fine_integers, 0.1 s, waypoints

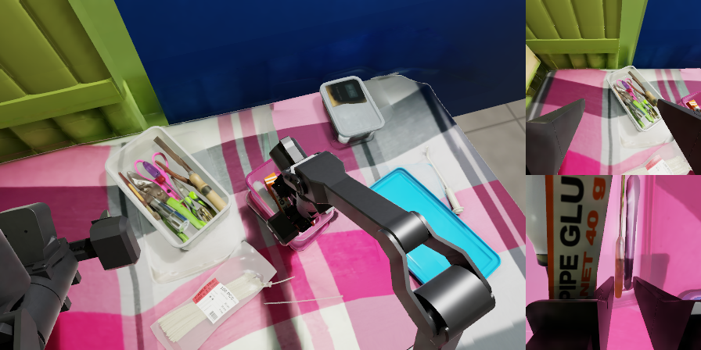R 351 -162 19, 3 -11 -99, 35 -93 11, 23. L 352 218 302, 78 -3 -63, -4 -100 1, 86. Camera 149 7 771, 40 -12 -91, -28 -96 0
35100,-16170,1918,29770,5422,83,2279,35188,21829,30191,28097,-462,13492,8586

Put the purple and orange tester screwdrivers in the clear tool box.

35070,-16159,1657,30626,4920,788,0,35198,21773,30181,28091,-484,13497,8600
